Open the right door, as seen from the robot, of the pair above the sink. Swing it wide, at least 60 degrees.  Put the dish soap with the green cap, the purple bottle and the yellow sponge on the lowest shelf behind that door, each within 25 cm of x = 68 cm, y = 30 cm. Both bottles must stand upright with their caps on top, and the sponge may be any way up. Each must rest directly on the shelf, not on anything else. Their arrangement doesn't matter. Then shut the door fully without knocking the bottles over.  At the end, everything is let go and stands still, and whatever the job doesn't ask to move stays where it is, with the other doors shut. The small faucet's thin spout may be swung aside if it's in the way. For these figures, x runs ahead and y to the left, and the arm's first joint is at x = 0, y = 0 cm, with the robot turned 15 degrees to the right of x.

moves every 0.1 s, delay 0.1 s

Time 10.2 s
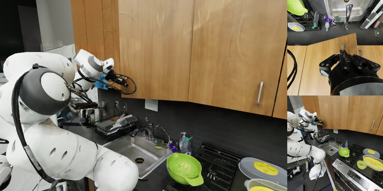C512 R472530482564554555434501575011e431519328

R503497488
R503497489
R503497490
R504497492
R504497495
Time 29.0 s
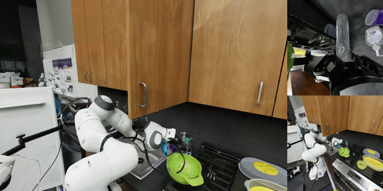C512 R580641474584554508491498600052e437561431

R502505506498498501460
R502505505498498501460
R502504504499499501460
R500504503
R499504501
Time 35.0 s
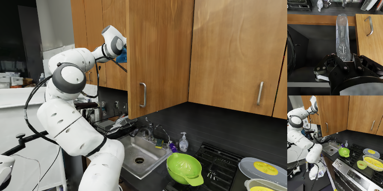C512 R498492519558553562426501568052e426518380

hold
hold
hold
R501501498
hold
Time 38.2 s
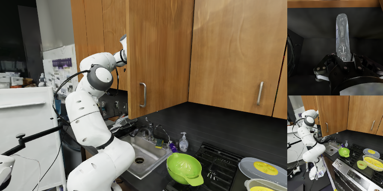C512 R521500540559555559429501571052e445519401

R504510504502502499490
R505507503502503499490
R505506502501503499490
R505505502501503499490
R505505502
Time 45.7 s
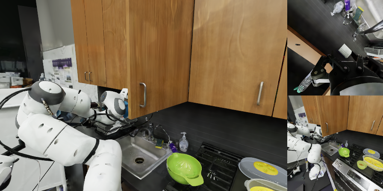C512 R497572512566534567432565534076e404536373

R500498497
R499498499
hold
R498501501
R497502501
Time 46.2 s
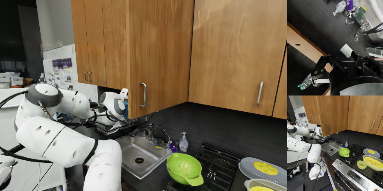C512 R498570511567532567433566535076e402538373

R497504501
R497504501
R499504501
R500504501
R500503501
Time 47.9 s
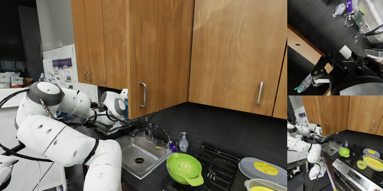C512 R502574510568536564434568532076e405536377

R571544504480514502500e516511561
R577555503477514505500e524513569
R580566500475513509500e532514574
R579577497474511514500e540515575
R575586493474509519500e549515574
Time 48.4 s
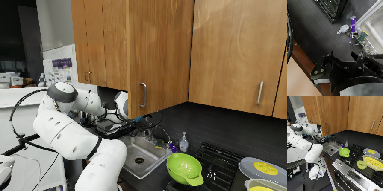C512 R527591508575553540436573523076e410539393

R568593491475506524500e557515571
R559597490478502528500e564515565
R548597492482499531500e569515559
R537594495486496533500e572514551
R527587499492494534500e573513542
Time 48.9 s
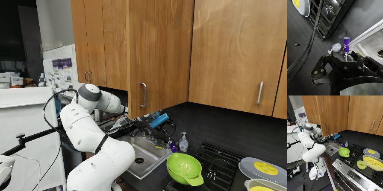C512 R553628500553584510416553502076e431544418

R518577505497492534500e572512534
R511566509501491532500e568511526
R506554513505491529500e562510520
R502542515507492525500e554509514
R499532516507494520500e543508509
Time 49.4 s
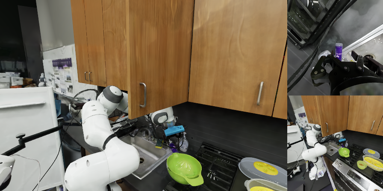C512 R560650499519598510402520490076e452547429

R497523515506496515500e531506506
R495516513505498510500e519505504
R494512511504500507500
R493511509504500505500
R494511507503501505500
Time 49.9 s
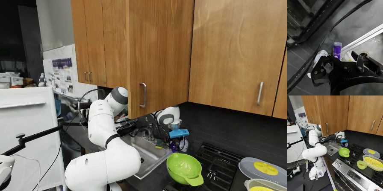C512 R560653501509599513402511487076e461548431

R495511506503501504500
R498509504502501504500
R501507502
R503504501
R503502500
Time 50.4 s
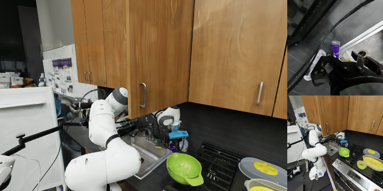C512 R558656502505599516401507488076e462548431

hold
hold
hold
hold
hold
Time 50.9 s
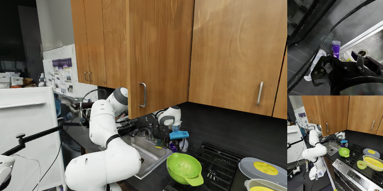C512 R559656503504599516401506488076e463548431

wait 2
R504512505
R507523512
R510533518
R514538520
R516533517
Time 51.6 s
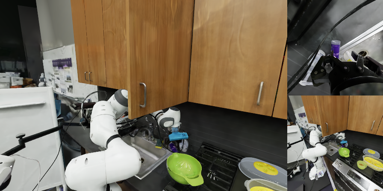C512 R558663506503599515401506486076e464553434

R517527516
R516520515
R513514515
R511509514502502498500
R510506513502502498500
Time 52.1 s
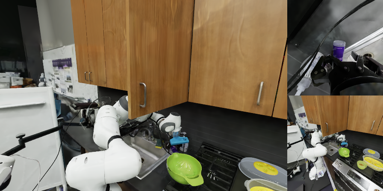C512 R561673509504599514401506485076e468562437

R509505512502502498500
R509503510502503499500
R509503509502503499500
R510504509502503499500
R509502508502503499500
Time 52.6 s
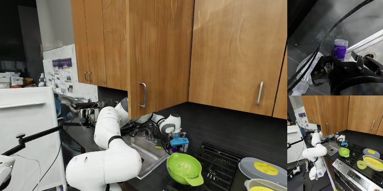C512 R562676511504599514401506484076e470565438

R508501508502503499500
R508501508502503499500
R507499507502503499460
R507498507502503499460
R507497506502503499460
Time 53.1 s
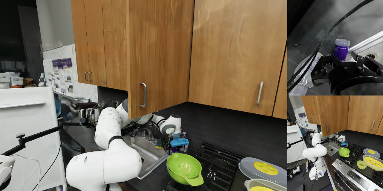C512 R563677512504599514401506484060e471566438

R506496506502503499460
R505497505502503499460
R505497505502503499460
R505497505502503499460
R504497504
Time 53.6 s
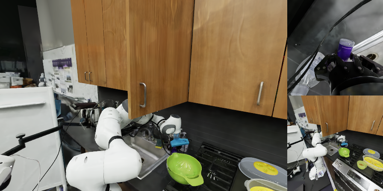C512 R564677513505599515401507486050e471566438

R502497502
R501497501
R500497500
R499497500
R499497500
R499498500
R499498499
R499498499
R499498499
R499498499
R499498499
R499498499
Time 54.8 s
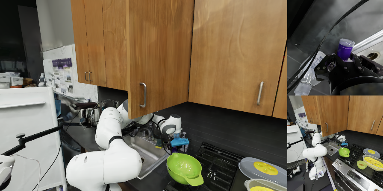C512 R564677514505599516401508487049e472566438

R499499498
R499500498
R499500498
R499501497
R499501497
R499501498
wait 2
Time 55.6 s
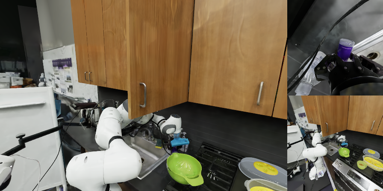C512 R564676514505599516401507488049e472565438

hold
R503489495
R508479490
R512469485
R515462481
R513459479
R511459479499498500490
R504458478501501499490
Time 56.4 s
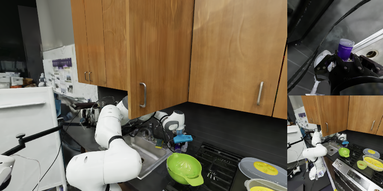C512 R571664509506598517401508490049e472558436

R498458478504503498490
R484458478508508495490
R473458480512512493490
R464458482516515491490
R459459481518517491490
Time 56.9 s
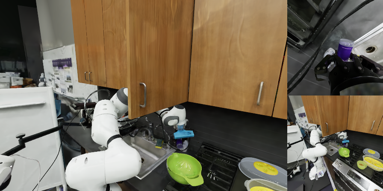C512 R569649504514595527401514503049e464545429

R457459479518518491490
R457459478518519491490
R456459478518520492490
R454458480519520493490
R455461483517519494490
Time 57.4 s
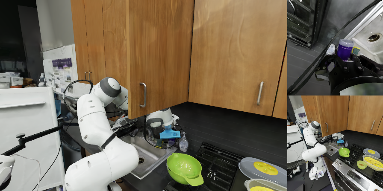C512 R553635497533584543407521531049e446531415

R456464485516517495490
R461468488514515496490
R463470490513514497490
R464471491512514497490
R463470492512514497490
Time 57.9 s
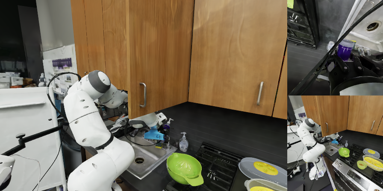C512 R536626490545575548416517552049e436523401

R473474496510510497490
R470465493513512497490
R469455490516515496490
R472439485520518495490
R473429485523518495490
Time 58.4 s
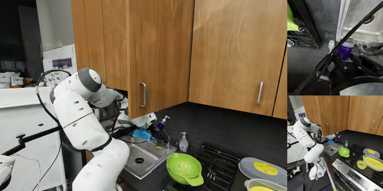C512 R523617484554568550427508568049e429520389

R482418483526516494490
R492410482527515493490
R499426488521511493490
R504424488521510492490
R506422487522510493490
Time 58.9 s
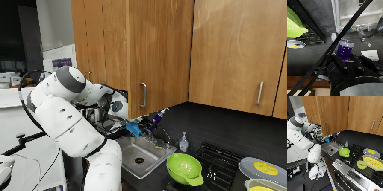C512 R519597477562556555440490579049e421520373

R507425487521509493490
R505429489519507493490
R500446494514504493490
R497460497510502494490
R495470500507501494490
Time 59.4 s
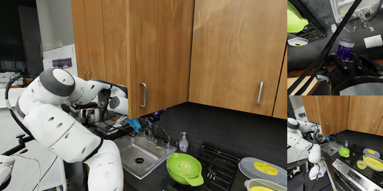C512 R523582473568546557446479582049e417522366

R494473501506501495490
R495474502506500495490
R494474502505500495490
R495475502505500495490
R495479503504500496490
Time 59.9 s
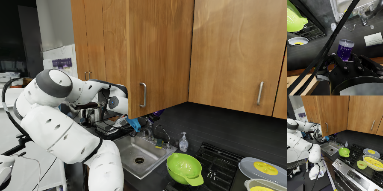C512 R522579473569544558446477581049e415523365

R497485502503500497490
R499492502
R501497502
R502502502
R502504502
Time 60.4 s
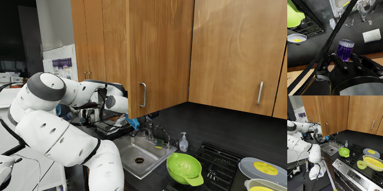C512 R521575473571539559446476581049e412526363

R502504502
R502504502
R502504502
R503504502
R503503501
R503503501
R502502501
hold
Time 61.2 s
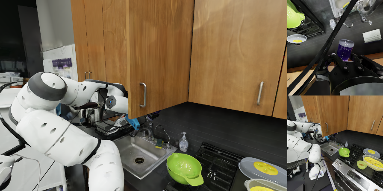C512 R522576473570540559446476581049e412525363

hold
R499498501
hold
hold
hold
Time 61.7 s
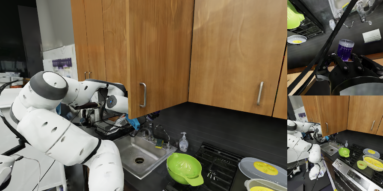C512 R521576474570540559446475580049e413525364

hold
hold
R506487499499502495490
R512474499499503492490
R521455500499506487490
R528440501499508482490
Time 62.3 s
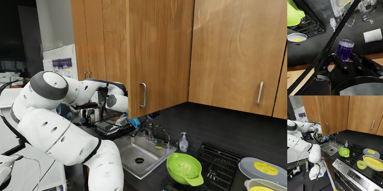C512 R523573474572539558446478582049e413525365

R532429501499509479490
R533425501499510477490
R531425501499510476490
R528426502498510476490
R526427502498511476490
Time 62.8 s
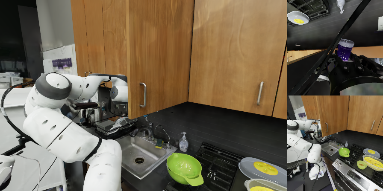C512 R537545474586519548453491588049e412528377

R525427502498511475490
R528429506498510476490
R531431509497510476490
R532446517498509480490
R532461525498506484490
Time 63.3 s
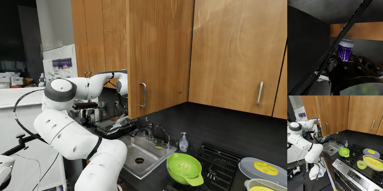C512 R548521475593498537463503593049e412535392

R527476527499504488490
R527489532500502492490
R526498536500501494490
R522502536501500496490
R523506536501499497490
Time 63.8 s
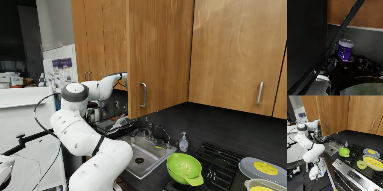C512 R561513485594488533468509594049e421541410

R522508533
R519508528
R514513522
R509517517
R504517513
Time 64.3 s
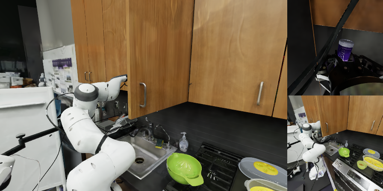C512 R568516493594488533468509594049e428544418

R501518510
R500517508
R500517505
R501518502
R501519500
